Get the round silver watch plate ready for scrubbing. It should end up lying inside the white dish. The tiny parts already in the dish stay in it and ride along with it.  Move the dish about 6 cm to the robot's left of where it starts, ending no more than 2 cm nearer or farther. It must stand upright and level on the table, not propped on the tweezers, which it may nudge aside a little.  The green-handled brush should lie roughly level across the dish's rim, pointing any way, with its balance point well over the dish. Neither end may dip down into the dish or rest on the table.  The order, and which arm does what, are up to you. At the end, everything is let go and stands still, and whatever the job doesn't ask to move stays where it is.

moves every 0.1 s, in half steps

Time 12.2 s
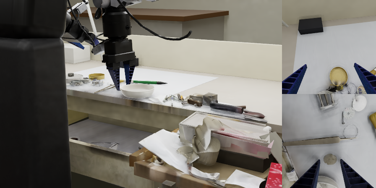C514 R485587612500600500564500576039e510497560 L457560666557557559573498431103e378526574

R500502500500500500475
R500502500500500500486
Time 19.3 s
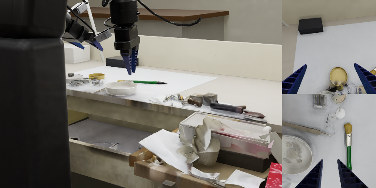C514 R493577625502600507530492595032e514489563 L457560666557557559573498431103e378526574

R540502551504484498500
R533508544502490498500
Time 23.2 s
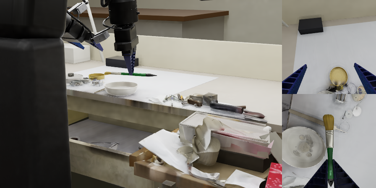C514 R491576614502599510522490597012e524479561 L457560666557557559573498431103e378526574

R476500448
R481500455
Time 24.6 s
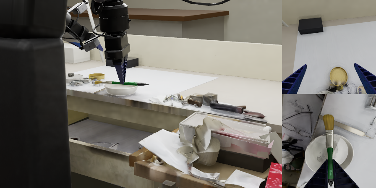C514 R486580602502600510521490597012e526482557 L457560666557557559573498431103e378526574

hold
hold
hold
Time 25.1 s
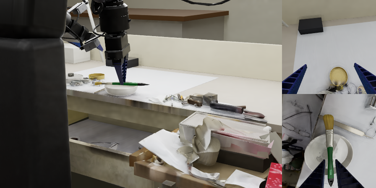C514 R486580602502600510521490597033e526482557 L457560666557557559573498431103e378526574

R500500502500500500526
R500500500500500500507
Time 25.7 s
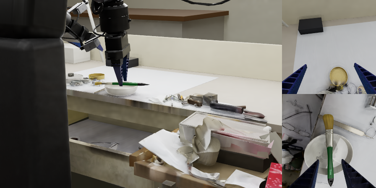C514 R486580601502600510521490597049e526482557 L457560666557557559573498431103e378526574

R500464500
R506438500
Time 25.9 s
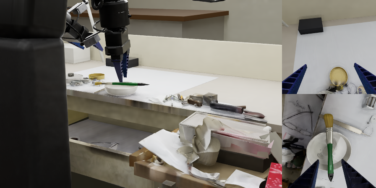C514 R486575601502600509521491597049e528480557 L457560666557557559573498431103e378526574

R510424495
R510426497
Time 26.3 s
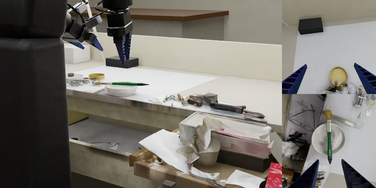C514 R488562600502600510521490597049e532472555 L457560666557557559573498431103e378526574

R502488502
R500498500
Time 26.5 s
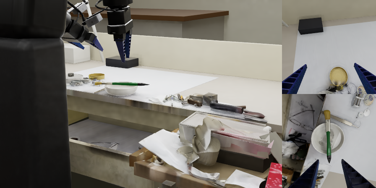C514 R489561600502600510521490597049e532472555 L457560666557557559573498431103e378526574

hold
hold
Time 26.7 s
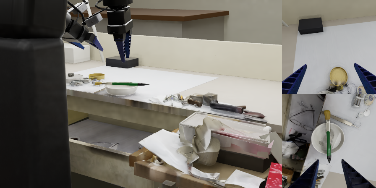C514 R488561600502600510521490597049e532472555 L457560666557557559573498431103e378526574

hold
hold
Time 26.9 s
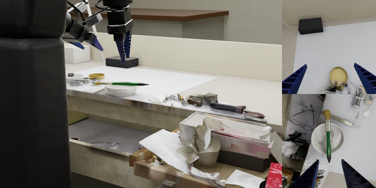C514 R489561600502600510521490597049e532472555 L457560666557557559573498431103e378526574

hold
hold
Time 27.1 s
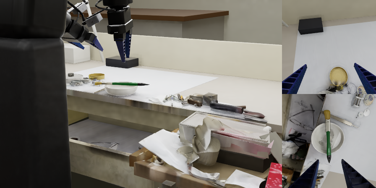C514 R489561600502600510521490597049e532472555 L457560666557557559573498431103e378526574

hold
hold
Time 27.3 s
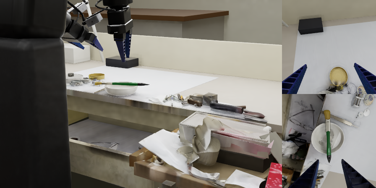C514 R489561600502600510521490597049e532472555 L457560666557557559573498431103e378526574

hold
hold
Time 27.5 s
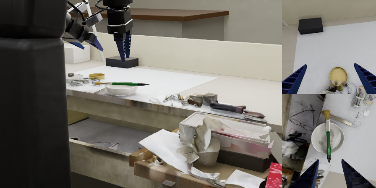C514 R489561600502600510521490597049e532471555 L457560666557557559573498431103e378526574

done
